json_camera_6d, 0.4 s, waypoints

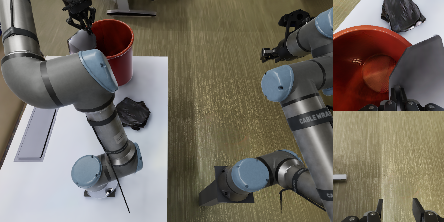R 387 -192 753, 2 2 100, 100 3 -2, 44. L -345 -355 906, 15 57 81, -76 59 -27, 9. Camera 1763, 1 -48 -88
{"right": {"position": [0.387, -0.192, 0.753], "rotation": [0.035, -0.999, 0.016, 0.999, 0.035, -0.018], "gripper": 0.044}, "left": {"position": [-0.345, -0.355, 0.906], "rotation": [0.629, 0.580, -0.518, -0.764, 0.585, -0.272], "gripper": 0.009}}

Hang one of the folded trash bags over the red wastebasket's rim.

{"right": {"position": [0.387, -0.192, 0.753], "rotation": [0.035, -0.999, 0.016, 0.999, 0.034, -0.018], "gripper": 0.045}, "left": {"position": [-0.332, -0.354, 0.935], "rotation": [0.629, 0.577, -0.521, -0.763, 0.586, -0.272], "gripper": 0.000}}
